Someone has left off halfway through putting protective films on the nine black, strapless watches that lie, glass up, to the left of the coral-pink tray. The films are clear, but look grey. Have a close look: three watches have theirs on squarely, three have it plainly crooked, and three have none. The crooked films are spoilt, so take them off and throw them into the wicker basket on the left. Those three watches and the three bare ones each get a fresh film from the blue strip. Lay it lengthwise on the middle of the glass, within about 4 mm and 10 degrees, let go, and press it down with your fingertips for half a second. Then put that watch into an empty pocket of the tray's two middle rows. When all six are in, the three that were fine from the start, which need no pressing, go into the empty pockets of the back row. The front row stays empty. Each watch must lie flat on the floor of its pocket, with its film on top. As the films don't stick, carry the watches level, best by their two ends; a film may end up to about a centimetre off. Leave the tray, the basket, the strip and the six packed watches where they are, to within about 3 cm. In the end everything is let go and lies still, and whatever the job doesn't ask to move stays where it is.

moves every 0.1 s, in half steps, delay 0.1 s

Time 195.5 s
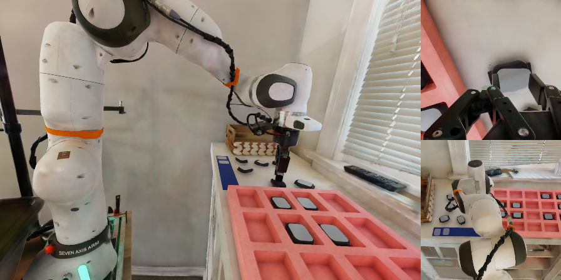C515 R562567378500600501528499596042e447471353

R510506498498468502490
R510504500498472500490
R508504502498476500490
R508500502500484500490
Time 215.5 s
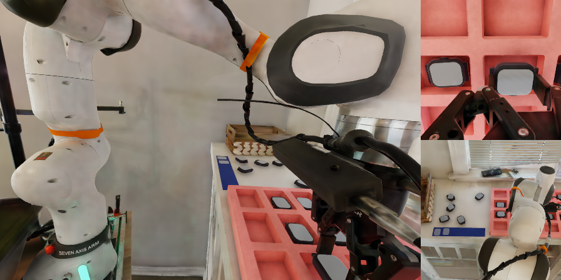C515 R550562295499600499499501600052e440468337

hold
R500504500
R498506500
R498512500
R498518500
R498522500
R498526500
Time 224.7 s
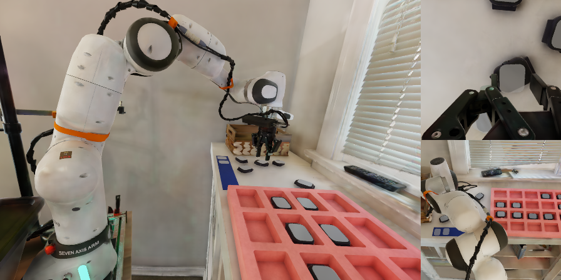C515 R562566422499600499443500582045e457478366

R510518510
R508516508
R506512506
R504504504
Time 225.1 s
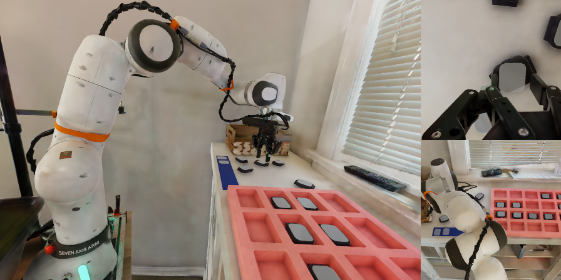C515 R563568423499600500442500581045e458479367

R504498502
R502496502
R502494500
R502496500
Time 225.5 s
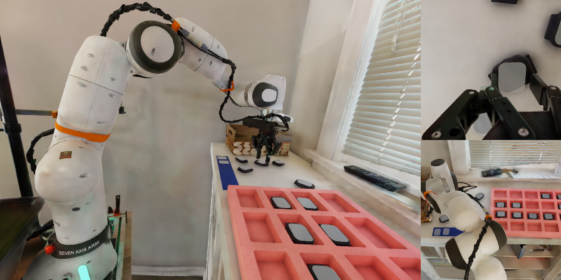C515 R563568423499600500442500581045e459479367

hold
hold
hold
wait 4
R498506498
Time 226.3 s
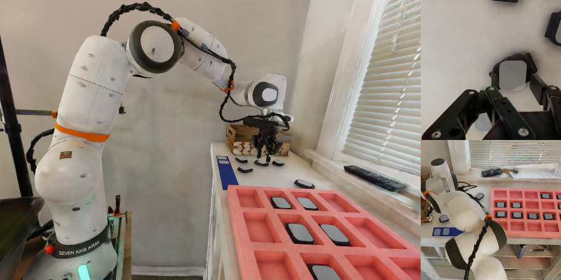C515 R563568423500600500442500581045e459479367

R498510498500496500500
R498512496
R498514498
R498512498
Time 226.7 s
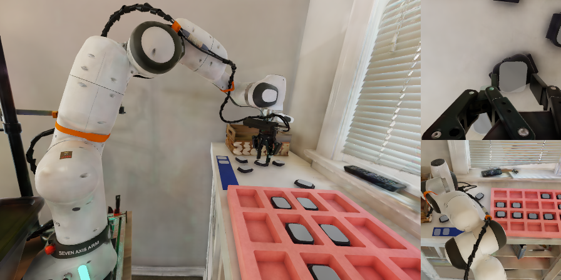C515 R563569423499600500441500580045e459480367

R498510498
R498508498
R498506498
R500504498500500498460
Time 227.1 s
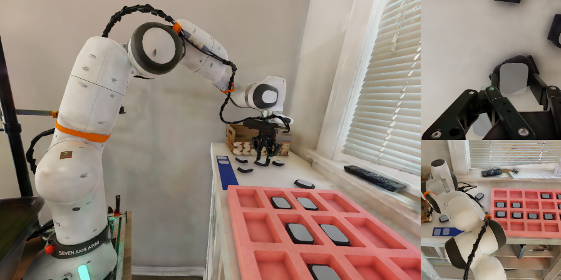C515 R563570423499600499440500580045e459480368

R500504498502500498460
R498504498500500498460
R498506498500500498466
R498506498500500498466
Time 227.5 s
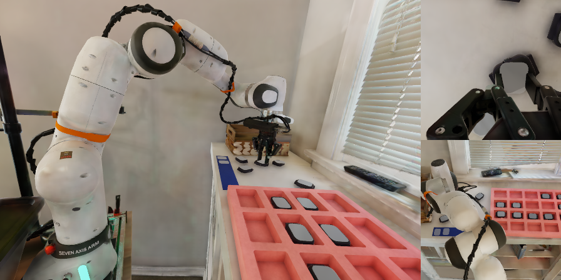C515 R563570423499600500440500580034e459480368

R498506498500500498466
R498506498
R498506498
R498506498
R498506498
R498506498
R498506498
R498506498
R498506498
R498506498
R498506498
R498506498
R498506498
R498492498
R498478498
R498446498500496498490
R498414498500492496490
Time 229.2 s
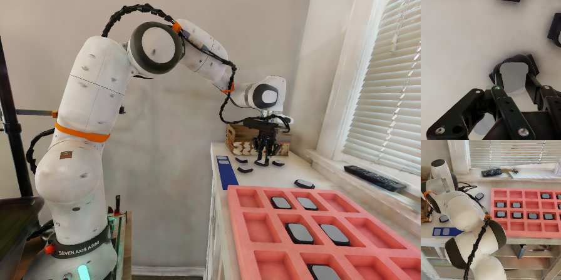C515 R564569423499600500440500580034e458479367

R496372496502488494490
R492344494500486494490
R490332502500484494490
R488332512500484494490
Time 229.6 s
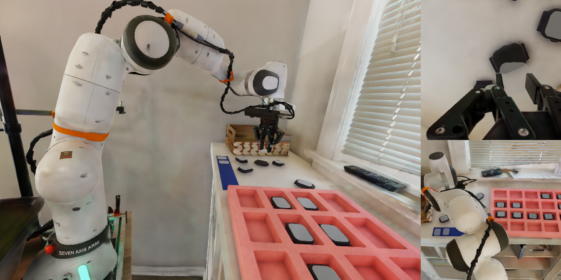C515 R564551424504600503435500576034e456477365

R485372540498486496490
R484414564496486496490
R483448582496488496490
R492474564494492498490
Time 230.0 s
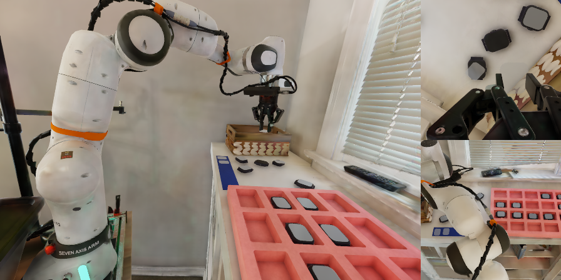C515 R561534432507600506429500571034e454476366

R498488564494494498490
R500492566494496498490
R498492578494496496490
R498492562494498498490
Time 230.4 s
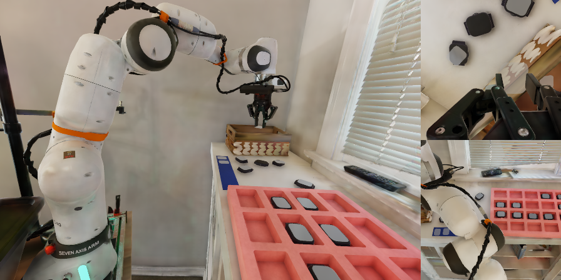C515 R560534442508599508426501567034e455478369

R496490566494498496490
R498490570494498496490
R497490580494496496490
R498490562494498496490
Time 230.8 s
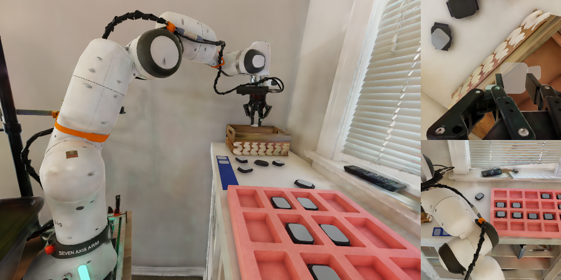C515 R558533456510599509422502563034e457482374

R500496566496498496490
R500500568496500496490
R500502578496498496490
R500502560
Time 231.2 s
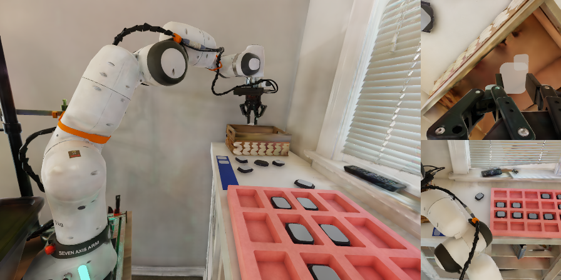C515 R556534467511599510419503559034e460486380

R502526550496500496490
R505548538498498496490
R507562536498498494490
R507576522500496494490
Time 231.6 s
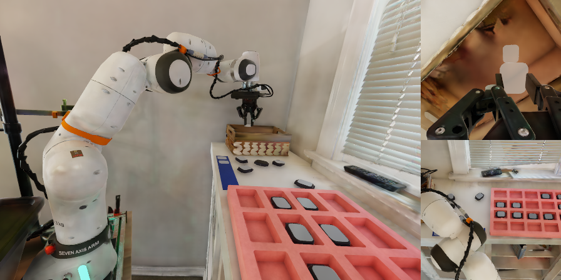C515 R555540476512599511418503557034e461490384

R506578510500494492490
R502572496500492494490
R498546488498494494490
R497532482498494494490
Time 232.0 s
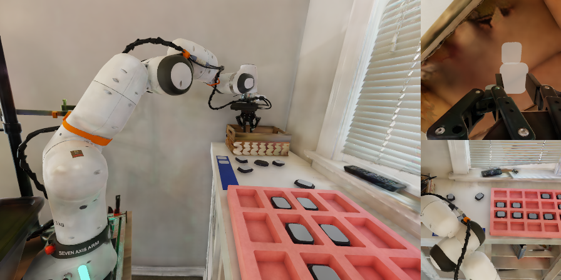C515 R556552479513598513416504554034e462491385

R495520482498492494490
R493516480498492494490
R493514480500492496490
R493508480498494496490
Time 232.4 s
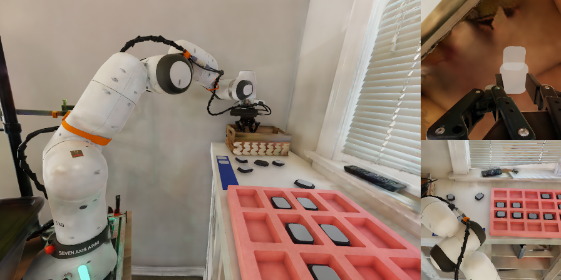C515 R556558480515598514414506551034e461490384

R493506480500494496490
R493504482500492496490
R493506484500490496490
R493504484500492496490
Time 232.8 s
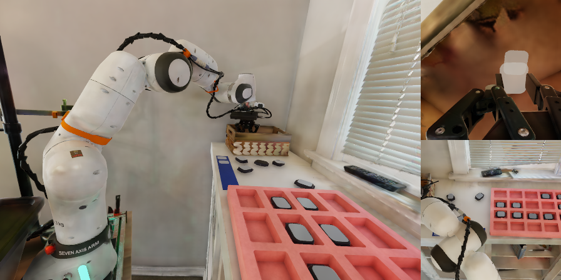C515 R557561479516597516413507548034e461489383

R493500484500492496490
R492498486500494496490
R492494486
R492490486
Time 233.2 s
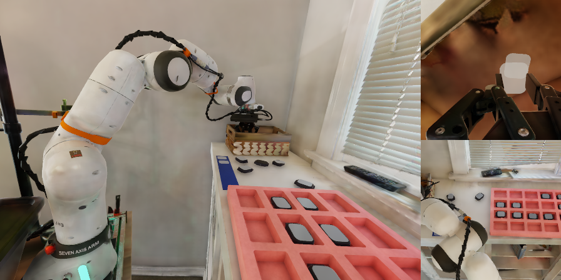C515 R557563479517597517411507546034e460488382

R492488486500498498521
R492488486500498498521
R494488486498498498521
R496492490498498500514
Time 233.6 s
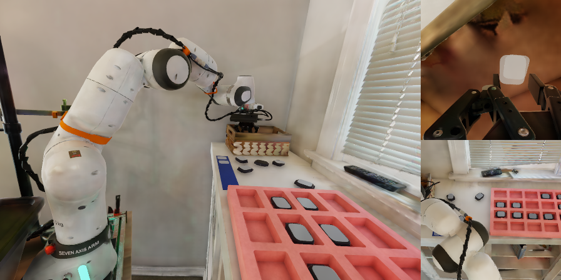C515 R556562478517597517411508545050e460487381

R498496494498500500505
hold
R500504500
hold
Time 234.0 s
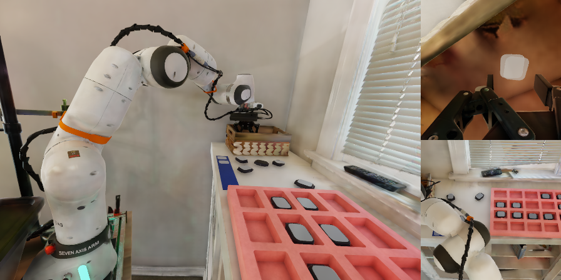C515 R555561477518597517411508544055e459486380

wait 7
R504500502
R504500504
R504500504
R504500504
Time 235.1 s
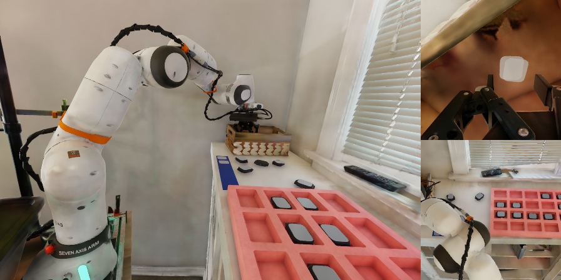C515 R555561477517597517411508545055e459486380

R504500504
R502500502
R502500502
hold
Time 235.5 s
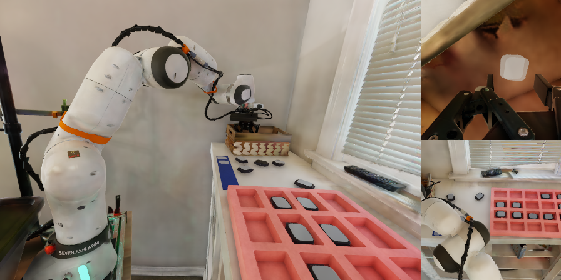C515 R556562477517597517411508545055e460486380

hold
hold
R498480500
R498460500
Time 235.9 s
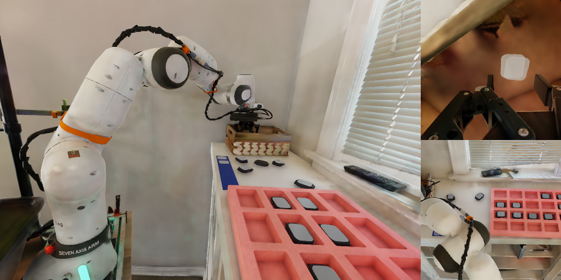C515 R556561477517597517411508545055e460486380

R498422500
R498392500
R490368488500496500500
R483356477498492502500
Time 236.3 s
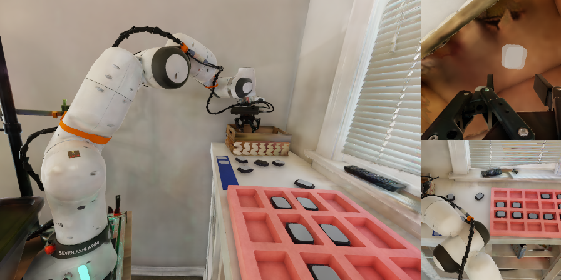C515 R556549477517597516411508545055e459486380

R467386455498488504500
R456422439498484504500
R446456424498482506500
R452482438500486506500
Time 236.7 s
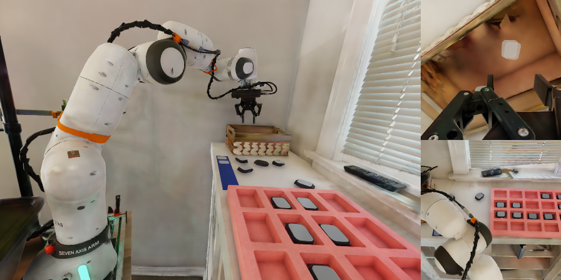C515 R553533471517598514410509542055e456482377

R442496432500486508500
R432504426500484508500
R423506413500482508500
R432504428502484506500
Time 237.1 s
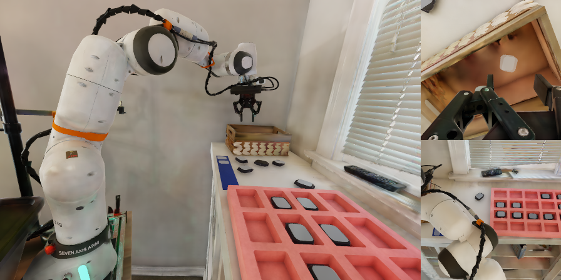C515 R548532462514598512408509537055e451477371

R430502424502486506500
R428504422504484506500
R425506414504484506500
R436506428504486504500
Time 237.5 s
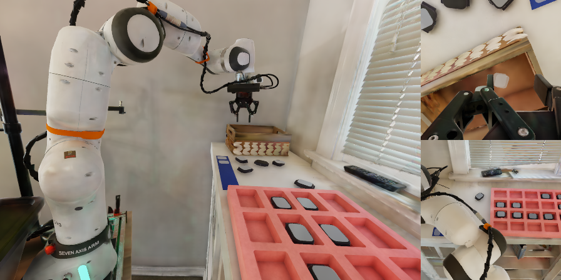C515 R541532452511599510406507532055e444472364

R434506426504486504500
R432506424504486504500
R429508416504484504500
R440506430506488502500
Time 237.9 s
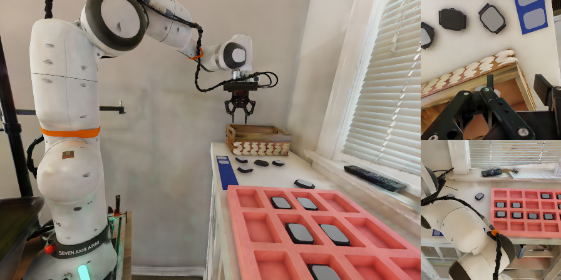C515 R535532444509599509404506528055e437469359

R438512426506488502500
R434520422504486504500
R431528416504484504500
R444524432506488502500
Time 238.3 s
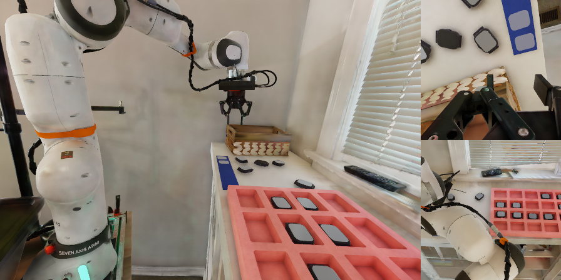C515 R529533434507599507403506523055e430467353

R452544446506488502500
R461566461506486502500
R467588469506484502500
R477600477506484502500
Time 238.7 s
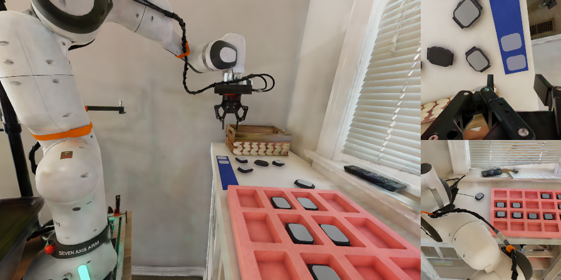C515 R523540425505600504402504518055e424466349

R482604485506486502500
R486602492506486502500
R492576496508488500500
R494570500506488500500
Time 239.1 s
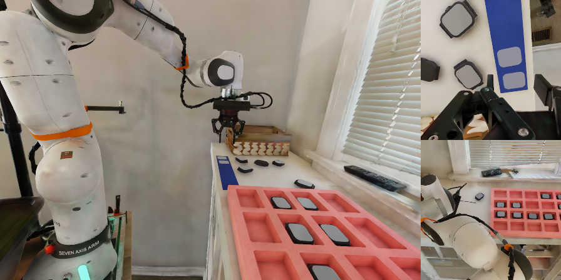C515 R521555423503600503401502512055e425466349

R496562502506488500500
R496560502506486500500
R498548502506488500500
R496542502504488500500
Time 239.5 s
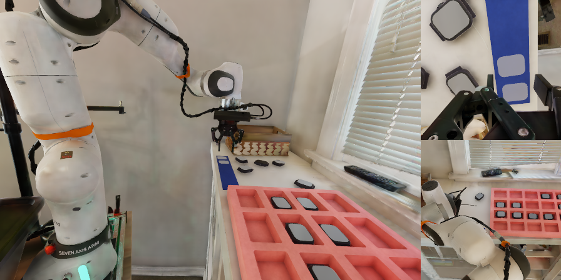C515 R521562423501600502400501508055e427466350

R498536502504488500500
R498532504504488498500
R498530504504488498500
R496528502502486498500
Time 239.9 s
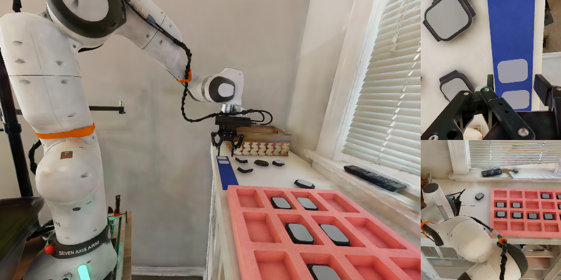C515 R521567423500600501400500504055e429466352

R496526502502484498500
R498524500500484498500
R500520500500486498500
R500518500500488498500
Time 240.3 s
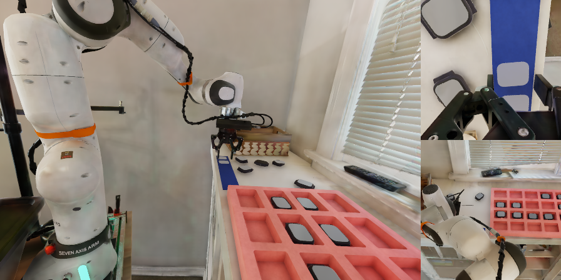C515 R520570423498600499400498499055e430467353

R500512502502490496500
R500508502504492496500
R502504504504492496500
R502504502504494496500
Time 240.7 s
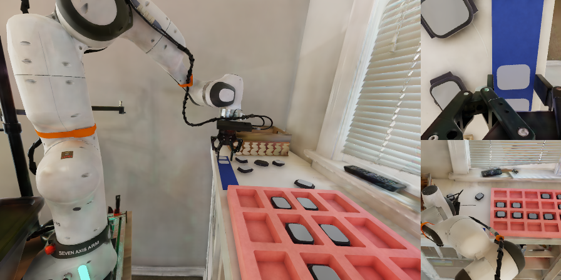C515 R520571423498600498400498497055e431467353

R502504502504494496500
R502504502504494496500
R500504502504496496500
R496504500
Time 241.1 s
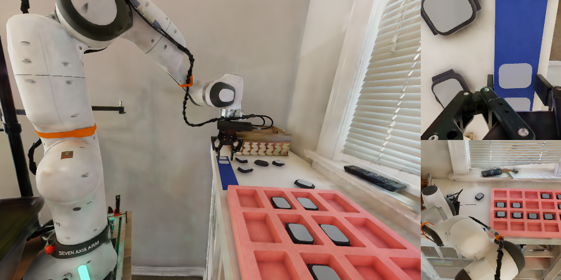C515 R521571424500600499400500495055e431467353

R494502498
R494500498
R494496498
R496494498
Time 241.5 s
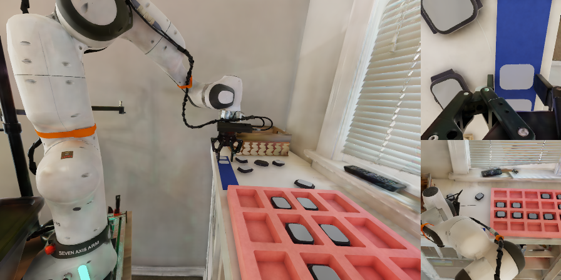C515 R521572424500600499400500494055e431467353

R496494498
R496496498
hold
hold
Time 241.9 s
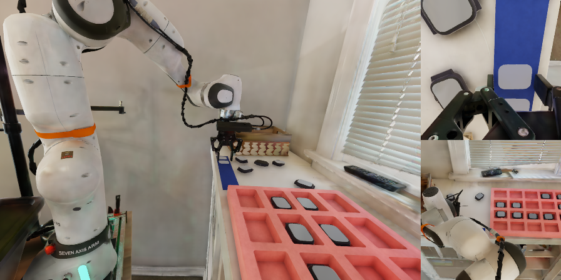C515 R520572423501600500400501494055e430467353

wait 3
R502506500
R502510500500498502500
R502514500
R504516500
R506516502
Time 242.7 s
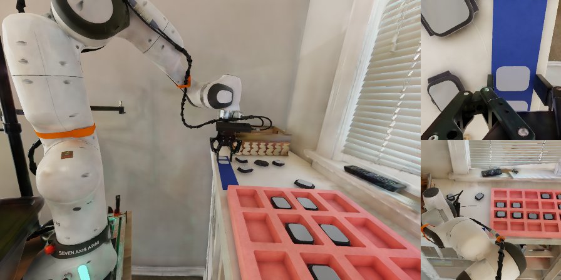C515 R520572423500600499400500494055e430466352

R506516502
R508514502
R508512502
R508510504502500502460
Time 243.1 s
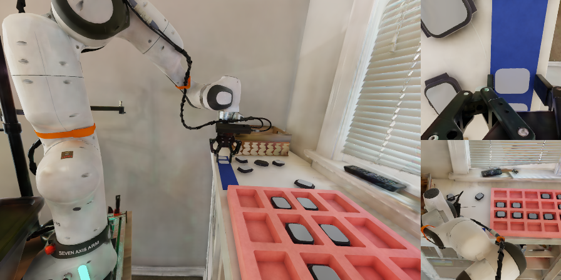C515 R519573423500600499400500493055e430466352

R508508504502500502460
R510508502500500500460
R510512500500500500460
R510512500500498500460
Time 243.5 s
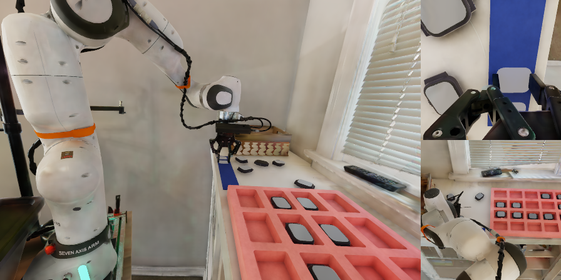C515 R519573423500600500400500493042e430466352

R510512500500498500460
R510512500
R510512500
R510512500
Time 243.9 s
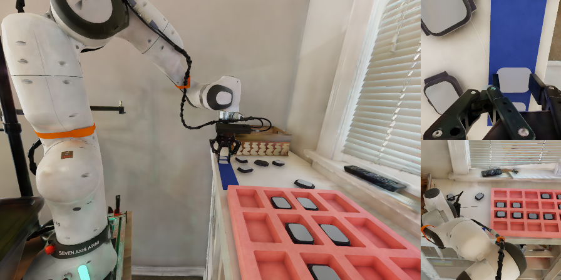C515 R519573423500600500400500493042e430466352

R510512500
R510496500
R510480500
R512454500498506500490
R514430502498512500490
R538426501498518502490
R558432500498524502490
R558450498498522504490
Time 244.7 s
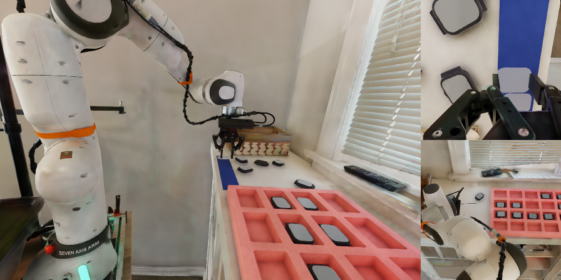C515 R524565423502600502400502498042e431467353

R570472498496522504490
R580486503496522506490
R592492505494522506490
R576492504494518506490
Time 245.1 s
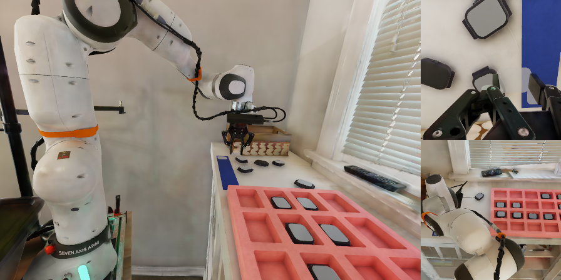C515 R535563423502600502400501507042e436468355

R578492504494518504490
R582490505494520504490
R588488503494520504490
R574488500494518504490
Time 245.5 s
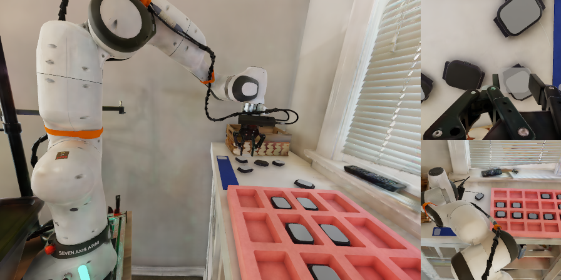C515 R547563423501600503401501514042e445471359

R570492500494520504490
R560496502494520504490
R552496504494520504490
R538494503494516504490
